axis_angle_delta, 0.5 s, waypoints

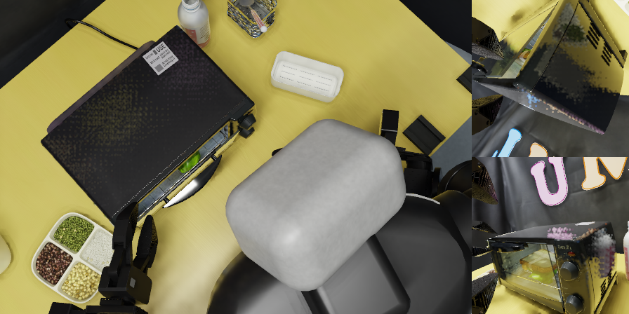R 218 -49 235, 59 78 -20, -23 -7 -97, 92. L 244 203 200, 79 -50 -35, 48 14 87, 50. Camera 92 85 1173, 17 -8 -98, -44 -90 0

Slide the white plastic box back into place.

left position: 1.0 0.3 0.4; rotation: 0.02 -1.00 0.00 0.8; gripper: 5.0
